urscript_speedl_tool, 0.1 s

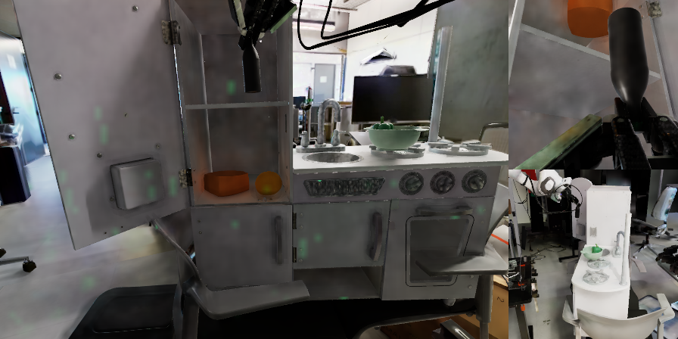R -7 -120 510, -38 72 57, -84 -1 -55, 15. Camera 145, -1 24 97, 100 4 0

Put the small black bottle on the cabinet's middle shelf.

speedl(in_tool([-0.097, 0.036, 0.100, 0.12, -0.08, 0.12]), a=5)
rq_move(255)
